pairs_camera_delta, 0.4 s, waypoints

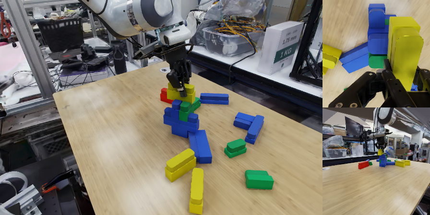R 82 -56 674, 28 86 43, 49 -51 71, 31. Camera 494, -6 -83 -55

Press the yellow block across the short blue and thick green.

position x=-1 y=+12 z=+6 rotation rx=+0.2 ry=+0.2 rz=+0.0 grip=-14
